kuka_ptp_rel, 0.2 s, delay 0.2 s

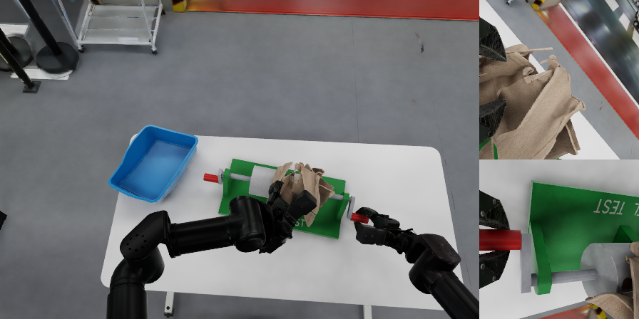R joints -19 -76 42 -100 -9 7 25, 497 -368 77, 57 32 -76, 82 -20 53, 26. L joints -78 11 -87 -93 91 45 61, 549 -128 202, 77 -24 -59, -55 -72 -42, 50. Camera 79 2 1354, 45 2 -89, -1 -100 -2

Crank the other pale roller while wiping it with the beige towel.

R: PTP_REL {A1 -0.48, A2 -2.19, A3 -1.03, A4 -2.29, A5 -1.91, A6 1.14, A7 0.75}
R: GRIP(0.0)
L: PTP_REL {A1 0.03, A2 0.08, A3 0.05, A4 -0.09, A5 -0.08, A6 0.01, A7 0.00}
L: GRIP(14.8)
